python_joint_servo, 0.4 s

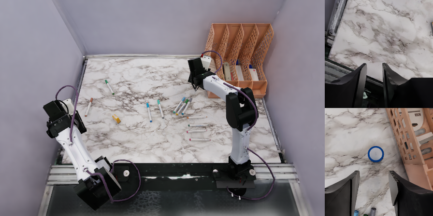R joints 22 119 89 -17 31 28, 510 -170 88, 72 -25 -65, -32 -95 1, 47. L joints 38 54 51 -57 6 9, 167 423 153, 45 22 -87, 45 -89 0, 25. Camera -160 44 959, 48 -1 -88, -1 -100 0
right.servo_j([0.391, 2.080, 1.552, -0.291, 0.533, 0.491])
right.gripper.move(0.047)
left.servo_j([0.657, 0.944, 0.894, -0.994, 0.111, 0.159])
left.gripper.move(0.025)

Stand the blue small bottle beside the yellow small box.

right.servo_j([0.363, 2.139, 1.586, -0.246, 0.517, 0.462])
right.gripper.move(0.048)
left.gripper.move(0.026)
